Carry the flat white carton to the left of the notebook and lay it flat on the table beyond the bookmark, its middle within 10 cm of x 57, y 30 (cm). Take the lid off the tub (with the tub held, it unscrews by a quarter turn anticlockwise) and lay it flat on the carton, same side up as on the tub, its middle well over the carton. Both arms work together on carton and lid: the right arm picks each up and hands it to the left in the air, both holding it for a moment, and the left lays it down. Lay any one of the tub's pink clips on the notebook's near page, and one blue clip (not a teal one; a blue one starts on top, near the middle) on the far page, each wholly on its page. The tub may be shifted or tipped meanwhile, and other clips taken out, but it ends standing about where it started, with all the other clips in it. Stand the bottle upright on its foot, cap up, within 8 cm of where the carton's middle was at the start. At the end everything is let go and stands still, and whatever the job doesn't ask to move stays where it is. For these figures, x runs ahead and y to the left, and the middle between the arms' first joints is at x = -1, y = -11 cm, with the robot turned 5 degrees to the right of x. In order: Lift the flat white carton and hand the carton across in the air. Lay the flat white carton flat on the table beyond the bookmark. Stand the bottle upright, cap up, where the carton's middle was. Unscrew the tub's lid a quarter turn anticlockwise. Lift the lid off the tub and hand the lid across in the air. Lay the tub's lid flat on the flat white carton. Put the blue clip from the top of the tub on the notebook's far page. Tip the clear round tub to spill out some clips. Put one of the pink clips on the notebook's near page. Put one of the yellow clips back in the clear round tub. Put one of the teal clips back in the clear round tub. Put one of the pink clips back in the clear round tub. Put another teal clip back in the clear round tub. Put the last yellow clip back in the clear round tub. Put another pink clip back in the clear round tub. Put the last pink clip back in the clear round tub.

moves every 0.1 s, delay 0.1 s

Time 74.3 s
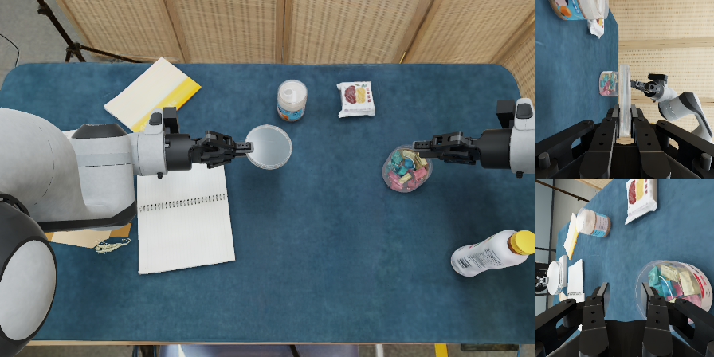C568 R580677339426561529564577503036e615576221 L487671338598514512514401501011e432566258

R498498495507505486500 L453491495499501501490
R497498494506504489500 L461491495
R497498493505503488500 L459491497499501500490e481496496
R498499494505503487500 L459492498499501500490e481498497
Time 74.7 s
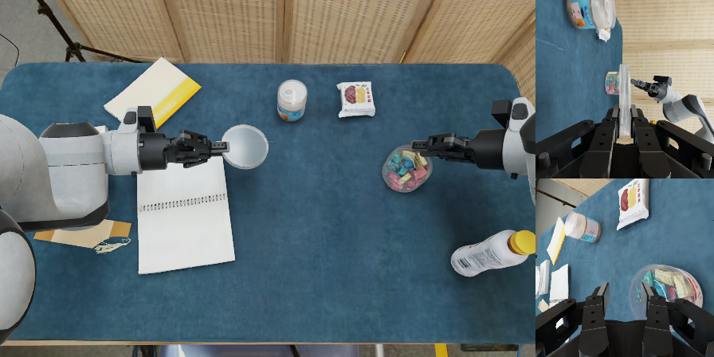C568 R580677340435568534573568504036e612572220 L475671337598517512517401502011e428566258

R499500495506504485500 L454493500499501500490
R498500495505503488500 L462493500
R497501494504503487500 L460493501499501500490
R497502494504503486500 L459495501
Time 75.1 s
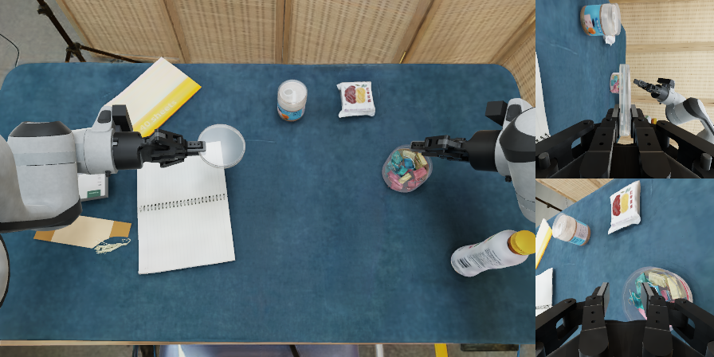C568 R581677340444573539581559504036e608567220 L463670338597519513518402502011e424565257

R498502496505504484500 L454496502499502501490
R497501496504503487500 L462497502
R496502495503503486500 L459500503499501500490
R498502495503503486500 L458502503499502500490
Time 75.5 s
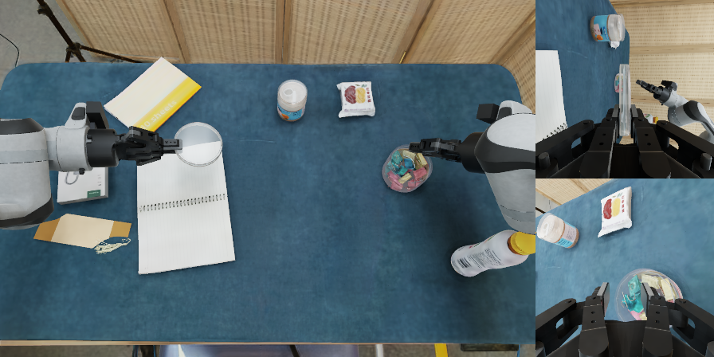C568 R581678340455578544587549503036e604564221 L451669338597521514521402502011e420566257

R499503496503504484500 L453504503498502500490
R500504495502504486500 L461504502
R501505494501504486500 L459505503499502500490
R502505494501505485500 L457505503499502500490
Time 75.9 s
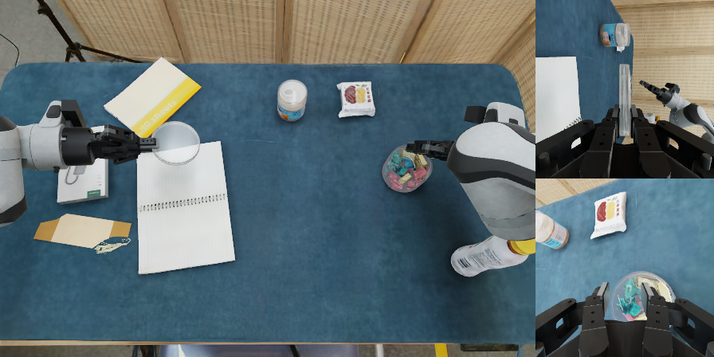C568 R580679341466581548593537503036e598561223 L439669339596523514523403503011e416567257

R503505495501506484500 L453506504499502501490
R502504495501505486500 L460504503
R501503494500505486500 L459505503498502500490
R502502494501505485500 L457506503498503500490
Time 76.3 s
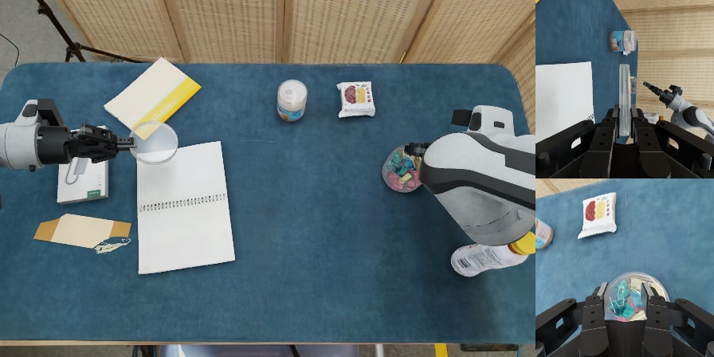C568 R580681341478584550597525500036e591559227 L427670340595526515526403503011e412570259

R504503494501506483500 L453508503498503501490
R502501494501505486500 L460508503499503500490
R500503494501504487500 L458509502499502501490
R501505494501504487500 L457510502498502501490
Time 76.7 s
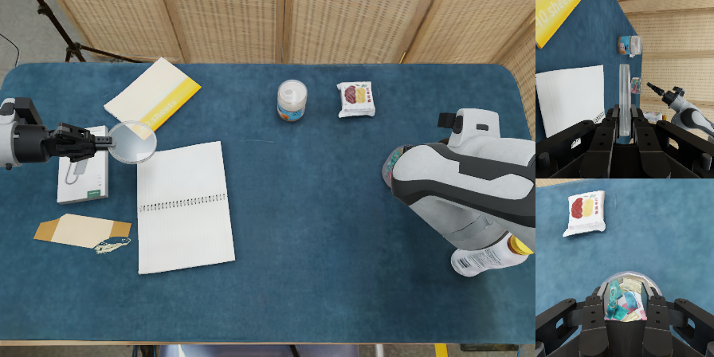C568 R581683342491585552599512496036e581558232 L415672341595528515528404503011e408574260

R503509493501505487500 L453511503498503502490
R502508493501504490500 L461509502498503501490
R500504494501503493500 L459512502498503501490e476526508
R501500494500503496500 L458515502498503501490
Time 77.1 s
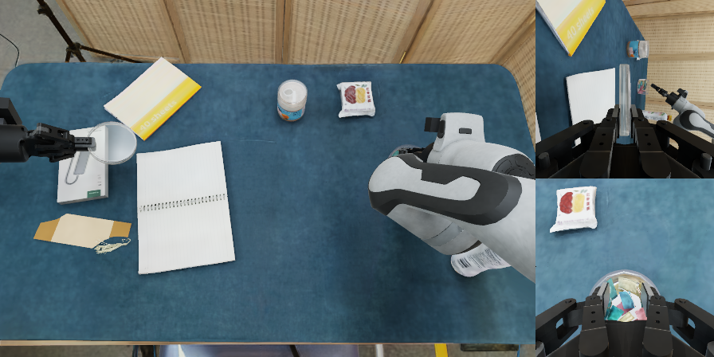C568 R580685341501585553600502495036e574558236 L404674342594532515531405504011e403579262

R503499494500503498500 L454517503498502502490
R503498494 L462514503
R501497495 L463519503499502501490
R500498495 L464524503499503502490
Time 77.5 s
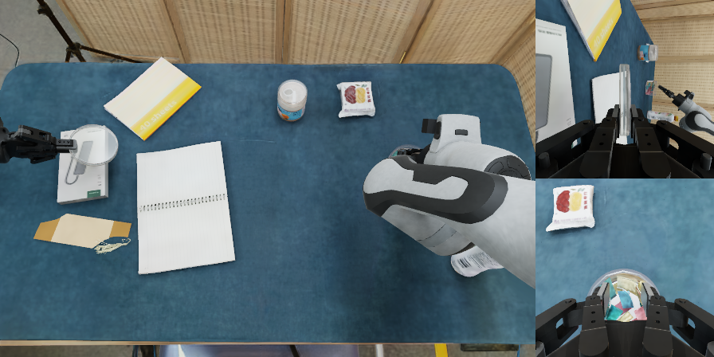C568 R582685341503585553600501493036e571557237 L392678343592535516535406505011e397585263

R499499495 L462529503498503502490
R498500496 L470523502498503501490
R499500497 L476527500499503500490
L482530500499503499490
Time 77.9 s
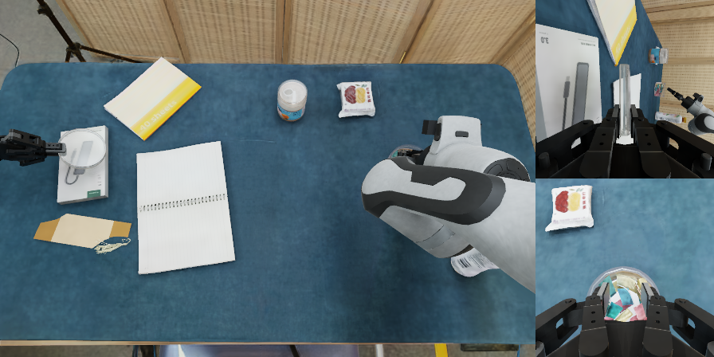C568 R581685340504585553600500492036e571557236 L383685344591538516538408506011e393592265

L489523499499504499490
L493515499499504498490
L496507499500503498490
L496501499500503498490
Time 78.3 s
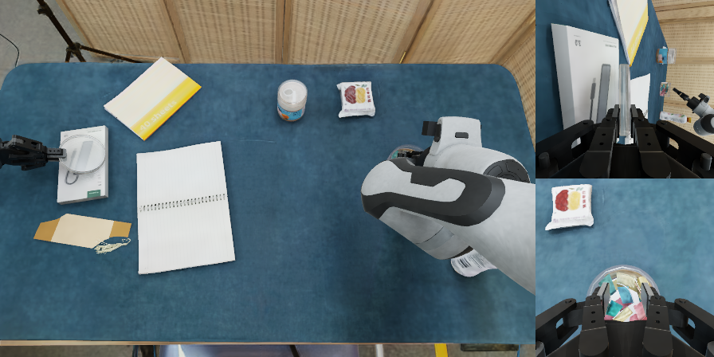C568 R581685340504585552600500492036e570557236 L381692344591539515538408506011e391597266

R500500501500499500486 L496498498500502498540
R500500501500499500486 L496498498500502498540
R500500501500499500489 L496500497500502499540
L498502498500501499534
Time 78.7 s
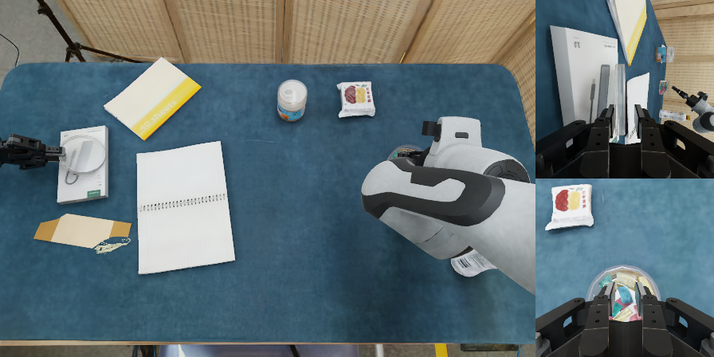C568 R581685340504585552600500492022e570557236 L381691344592538514537407505032e390599266

L499502499499501500524
L501501500500500500515
L502500501500500500505
hold
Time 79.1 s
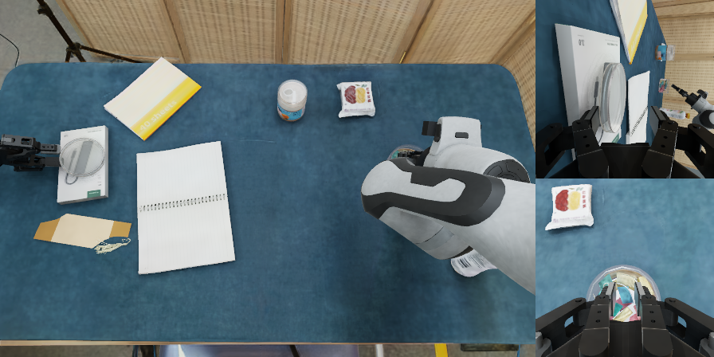C568 R581685340504585552600500492022e570557236 L380692343592537513537407505056e389600266

hold
hold
hold
hold
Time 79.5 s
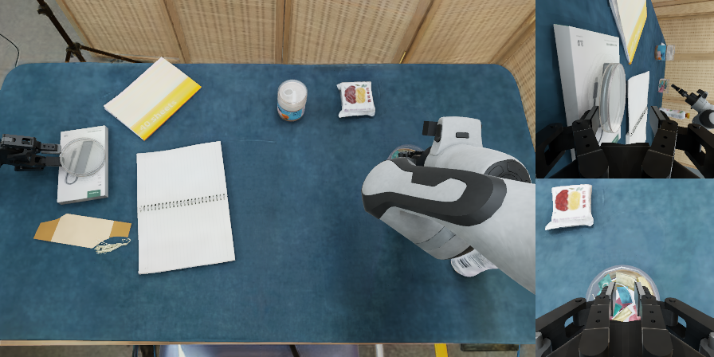C568 R581685340504585553600500492022e571557236 L380691344592537513537407505056e389600266

hold
hold
hold
hold
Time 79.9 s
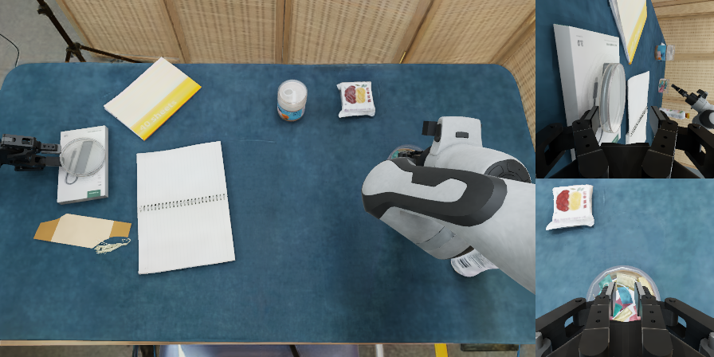C568 R581685340504585553600500493022e571557236 L380691344592537513537407505056e389600266

L488498498
L477497496
L473483496500503498529
L473470495500506495529
L476464495500508493525
